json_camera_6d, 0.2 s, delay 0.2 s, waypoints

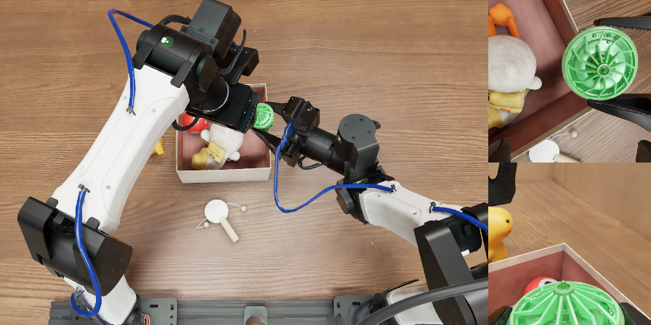R 36 -81 783, -85 -44 30, 50 -84 18, 51. L -16 -80 728, 32 21 92, 88 31 -37, 64. Camera 895, 1 -31 -95
{"right": {"position": [0.036, -0.081, 0.783], "rotation": [-0.176, -0.309, -0.935, 0.504, -0.844, 0.184], "gripper": 0.051}, "left": {"position": [-0.016, -0.080, 0.728], "rotation": [0.362, -0.928, 0.089, 0.876, 0.306, -0.374], "gripper": 0.064}}

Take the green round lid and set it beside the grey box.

{"right": {"position": [0.087, -0.083, 0.818], "rotation": [-0.184, -0.297, -0.937, 0.502, -0.848, 0.170], "gripper": 0.045}, "left": {"position": [-0.073, -0.087, 0.719], "rotation": [0.372, -0.926, 0.062, 0.870, 0.325, -0.371], "gripper": 0.065}}
